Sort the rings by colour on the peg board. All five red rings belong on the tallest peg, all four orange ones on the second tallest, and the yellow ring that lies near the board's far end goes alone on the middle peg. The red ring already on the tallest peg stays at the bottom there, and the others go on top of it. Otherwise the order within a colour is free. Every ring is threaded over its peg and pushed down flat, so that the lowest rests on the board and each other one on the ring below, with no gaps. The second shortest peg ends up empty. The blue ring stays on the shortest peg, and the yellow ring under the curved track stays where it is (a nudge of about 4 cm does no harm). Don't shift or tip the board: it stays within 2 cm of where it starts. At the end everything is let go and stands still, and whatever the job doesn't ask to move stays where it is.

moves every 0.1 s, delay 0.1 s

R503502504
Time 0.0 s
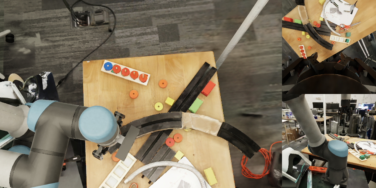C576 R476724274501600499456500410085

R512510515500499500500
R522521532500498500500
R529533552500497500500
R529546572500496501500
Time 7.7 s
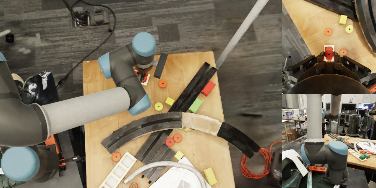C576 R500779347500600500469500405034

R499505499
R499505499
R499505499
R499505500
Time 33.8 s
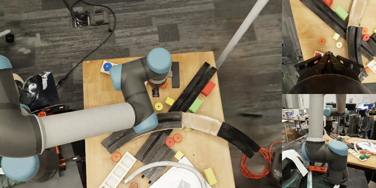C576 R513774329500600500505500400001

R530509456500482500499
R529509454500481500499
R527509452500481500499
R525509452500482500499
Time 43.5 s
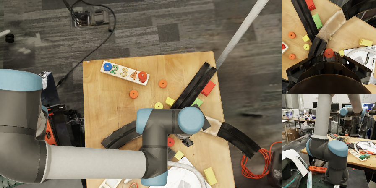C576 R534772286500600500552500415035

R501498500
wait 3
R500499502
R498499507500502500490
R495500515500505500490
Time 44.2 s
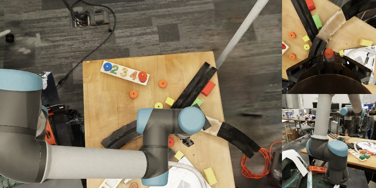C576 R534772286499600500552500414035

R492501524500508499490
R488503532500510499490
R484504538500511500490
R481505542500513501490
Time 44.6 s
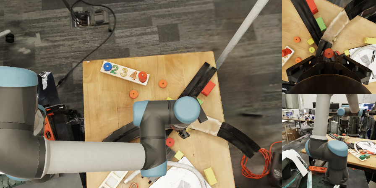C576 R531772295500600500543500410035

R477505546500515500490
R474505548500517500490
R470506550500517500490
R468506549500517500490
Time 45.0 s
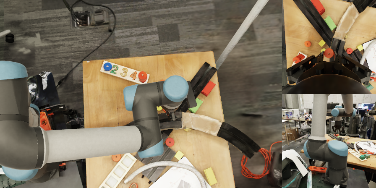C576 R523774312500600500525500403036

R465506549500518500490
R464506547500518500490
R463506545500518500490
R463506542500517500490
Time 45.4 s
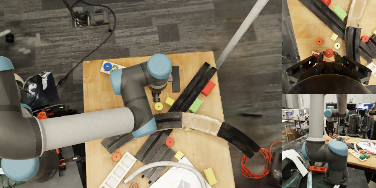C576 R511776329500600500502500400036

R464505538500516500490
R465505534500515500490
R468504529500513500490
R471504524500511500490
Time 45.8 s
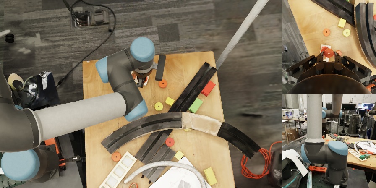C576 R498777343500600500482500402036

R476503519500509500490
R481503514500507500490
R488502508500504500490
R494501503
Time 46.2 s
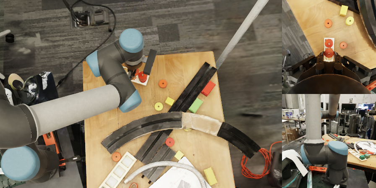C576 R490778350500600500471500404036

R498500500
hold
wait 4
R500505499
R500509499
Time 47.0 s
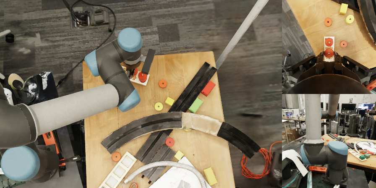C576 R489778350500600500470500404036

R500512499
R501509500
R501506500
R500504499
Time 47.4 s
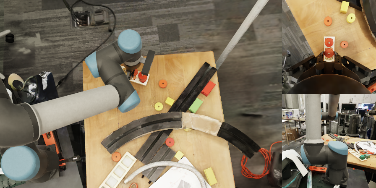C576 R489781350501600500470501404036

R500504499
R500504499
R501504500
R501504500
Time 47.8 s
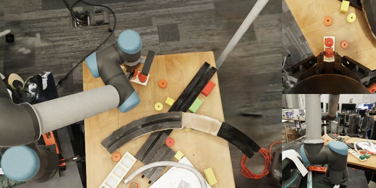C576 R489782350501600500471501404036

R501505500
R500504499
R500505499
R500505499
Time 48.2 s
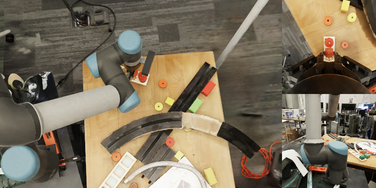C576 R489783350501600500471501404035

R501504500
R500504500
R500507499
R500510499
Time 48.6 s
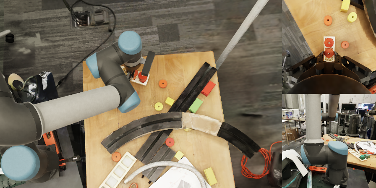C576 R489783350501600500471501404035

R500511499
R500510500
R500509500
R500509499
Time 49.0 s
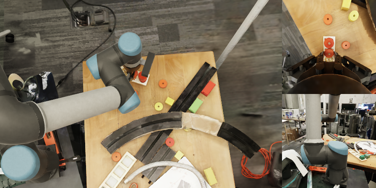C576 R489786350501600501471501404035

R500509499
R500508499
R500507500
R500507499
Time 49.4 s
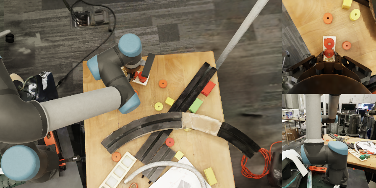C576 R489788350501600501471501404035

R500507499
R500506499
R500505499
R500505499
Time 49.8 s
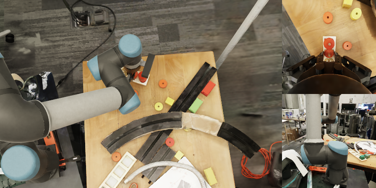C576 R489789350501600501471501404035

R500506499
R500506499
R500506499
R500506499
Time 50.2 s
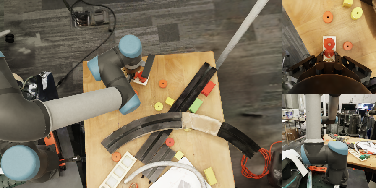C576 R489790350501600501471501404035

R500506499
R500506499
R500505499
R500505499
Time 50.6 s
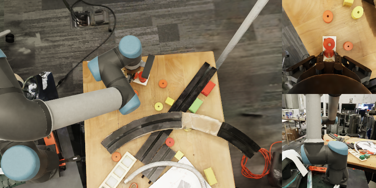C576 R489791350501600501471501404035

R500504499
R500504499
R500503499
R500503499
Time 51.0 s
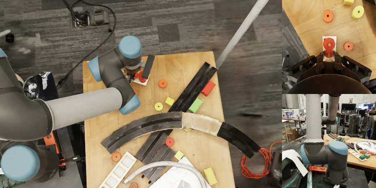C576 R489792350501600500471501404035

hold
hold
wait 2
R500501500499501501515
R500500500499501501515
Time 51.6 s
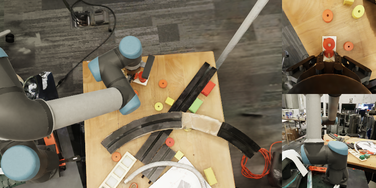C576 R489792350500600500470500404035

R500500500500500500515
R500500500500500500509
R500495500
R500489500
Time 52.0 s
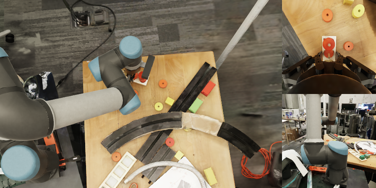C576 R489793350500600500470500405050

R500469500
R501451501
R508445490501508499460
R514451478501516499460
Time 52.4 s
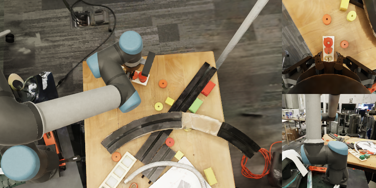C576 R489782349499600499469499405049

R512471481501514499460
R506485493500505499467
R502497501500499499482
R501497501500500499493
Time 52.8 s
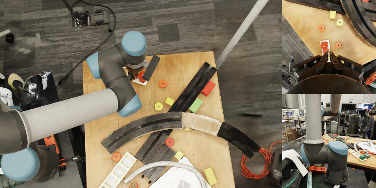C576 R492772344500600500457499410004

R501498501
R500498501
hold
hold
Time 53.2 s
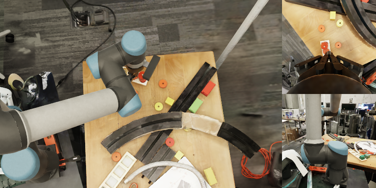C576 R492772344500600500457500410001

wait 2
R508501493500502500499
R527504472500507500499
R550509442500515500499
R566514412500522500499
R569518390500527501499
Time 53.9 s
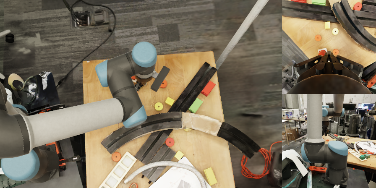C576 R504773331501600500446500416001

R561519379500528501499
R547518382500526501499
R531515401500521500499
R516512434500513500499
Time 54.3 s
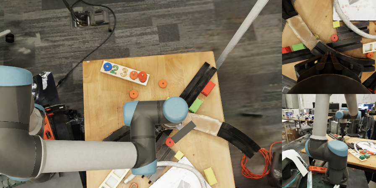C576 R526779290500600500422500438001

R505508470500506501499
R500505492
R499503499
R499502499
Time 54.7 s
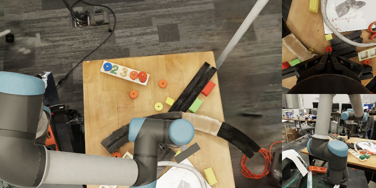C576 R529781278500600500417500445001

R499502499
R500502499
hold
hold
hold
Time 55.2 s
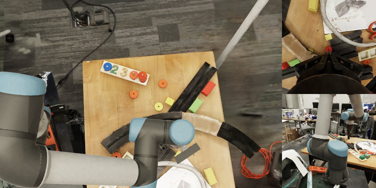C576 R529781278500600500417500445001

hold
R501511500
R501532501
R500540501
R499527501
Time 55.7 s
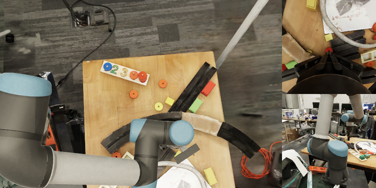C576 R529788278500600500417500445001

R499508501
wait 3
R499502501
R499503501
R500503501
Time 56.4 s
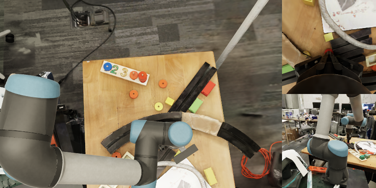C576 R529792278500600500417500445001

R500502501
R499502500
R500502500
R500502501
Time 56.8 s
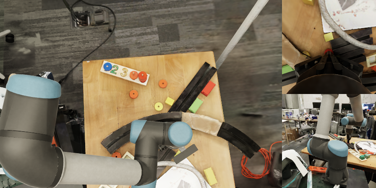C576 R529793278500600500417500445001

hold
R499502501
R499502500
R499502500
R499502501
R499502501
R499502500
R499502500
R499502500
R499502500
R499502500
hold
R500502501
R501502502
R502502503
R502502503
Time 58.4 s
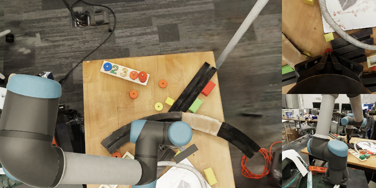C576 R530793278500600500417500445001

R502502503
R502502503
R503502504
R503502504
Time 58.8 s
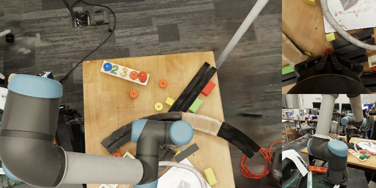C576 R531793279500600500417500445001

R503502504
R502502504
R502502504
R502502504
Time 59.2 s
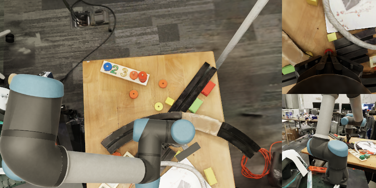C576 R532793280500600499417500445001

R502502504
R502502504
R502502504
R503502504
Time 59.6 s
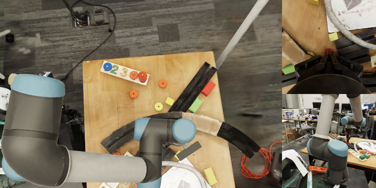C576 R533793281500600499417500445001

R503502504
R502502504
R502502504
R502502504
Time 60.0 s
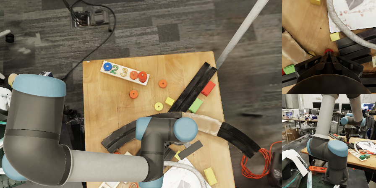C576 R534793281500600499417500445001

R501502503
R501502503
R501502503
R501502503
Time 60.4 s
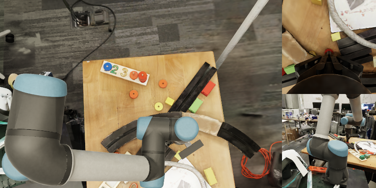C576 R535793282500600499417500445001

R500499502
R500496502
R500495502501500500540
R501495502501500500540
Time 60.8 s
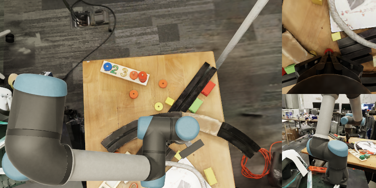C576 R535792282499600500417499445002

R501497501500500499540
R501498501500500500535
R501498501500500499523
R500498501500500500511
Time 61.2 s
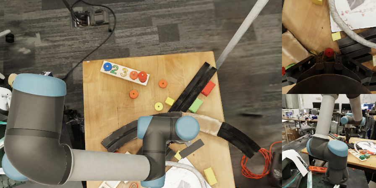C576 R535792283500600500416500445045

hold
hold
hold
hold
